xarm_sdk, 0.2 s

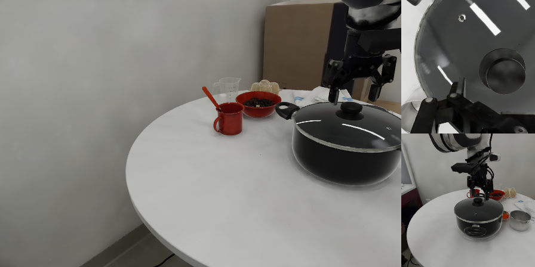R 531 -151 160, 0 -1 -100, 35 94 -1, 84. Camera 141 382 418, 82 -31 -49, -39 -92 -7
arm.set_servo_cartesian([531.3, -151.2, 159.6, -179.3, 0.1, 159.8])
arm.set_gripper_position(850)

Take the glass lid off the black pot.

arm.set_servo_cartesian([526.9, -147.1, 154.8, -180.3, 0.0, 159.8])
